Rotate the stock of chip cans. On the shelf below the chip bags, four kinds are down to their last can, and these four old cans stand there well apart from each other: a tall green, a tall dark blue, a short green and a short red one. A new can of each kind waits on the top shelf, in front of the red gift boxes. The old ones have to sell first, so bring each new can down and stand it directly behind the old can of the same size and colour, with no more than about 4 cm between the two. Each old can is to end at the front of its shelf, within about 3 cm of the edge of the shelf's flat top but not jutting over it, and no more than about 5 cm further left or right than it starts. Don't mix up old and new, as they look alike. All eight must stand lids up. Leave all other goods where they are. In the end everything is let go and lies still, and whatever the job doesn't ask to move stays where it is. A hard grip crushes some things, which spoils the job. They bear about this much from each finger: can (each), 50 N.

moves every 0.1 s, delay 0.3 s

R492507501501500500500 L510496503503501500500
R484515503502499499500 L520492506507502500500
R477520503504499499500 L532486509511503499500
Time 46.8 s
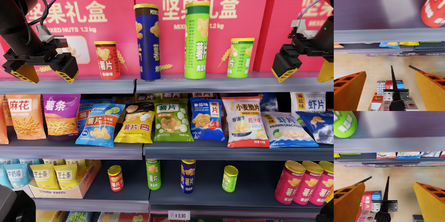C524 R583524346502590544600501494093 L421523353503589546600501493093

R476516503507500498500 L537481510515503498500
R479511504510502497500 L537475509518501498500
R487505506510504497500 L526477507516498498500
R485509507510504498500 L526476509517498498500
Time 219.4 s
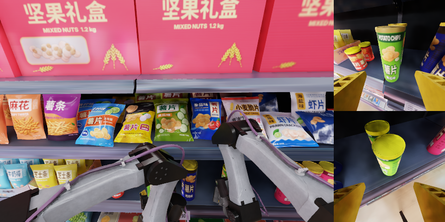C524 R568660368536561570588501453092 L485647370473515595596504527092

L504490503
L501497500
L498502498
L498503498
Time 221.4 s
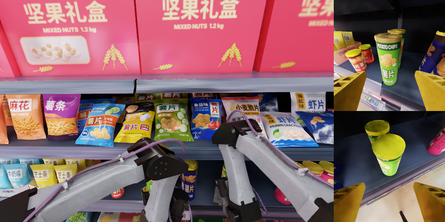C524 R568660368536561570588501453092 L486643371471514595596502529092

done
